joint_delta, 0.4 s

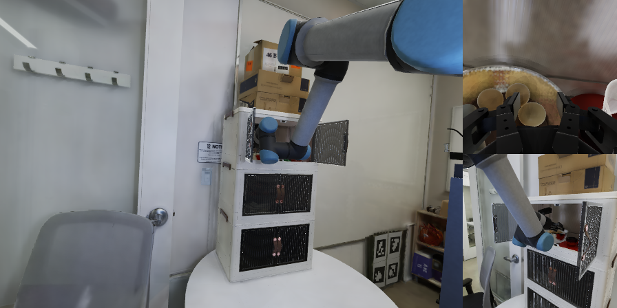R joints -189 -25 80 -213 -95 -12, 880 -25 633, 90 -23 -38, -15 -96 23, 48. Camera -68 461 628, 94 -35 -3, -35 -94 6

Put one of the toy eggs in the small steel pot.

R501492473635500501501
